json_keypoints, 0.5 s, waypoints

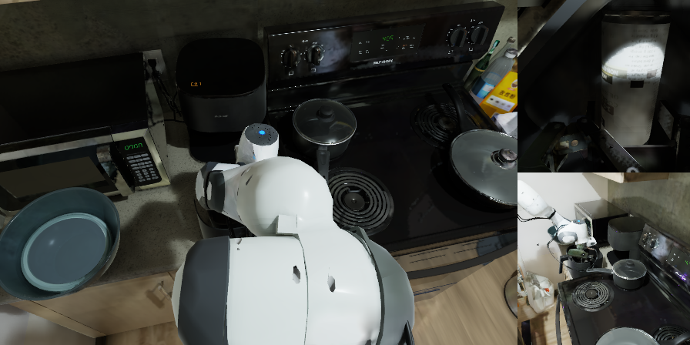R 612 -108 41, 9 9 -99, -71 70 0, 66. Camera 139 -34 887, 56 -13 -82, -23 -97 0
{"arm": {"points": [601.1, -119.2, 160.5, 642.7, -138.2, 41.4, 581.4, -77.5, 41.6]}}

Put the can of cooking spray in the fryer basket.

{"arm": {"points": [596.0, -123.0, 238.1, 637.8, -142.0, 119.2, 576.7, -81.4, 119.2]}}
